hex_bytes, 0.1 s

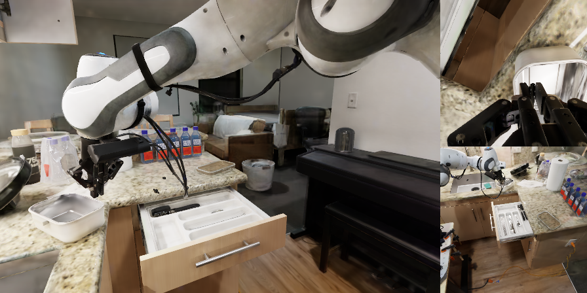R -334 240 530, -25 96 15, -54 -1 -84, 10. Camera 344, 0 22 97, 100 2 0

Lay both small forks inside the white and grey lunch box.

7B586581D7F67DD7DFFFF
